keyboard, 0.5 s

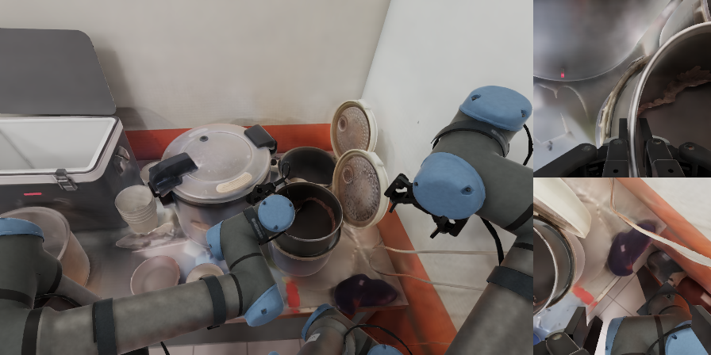R 325 510 341, 5 100 7, 73 1 -69, 88. L 33 732 484, 2 87 50, 86 -26 43, 11. Camera 999, 1 73 68, 100 -1 0

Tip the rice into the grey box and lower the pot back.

R> x1 L> f19 x11
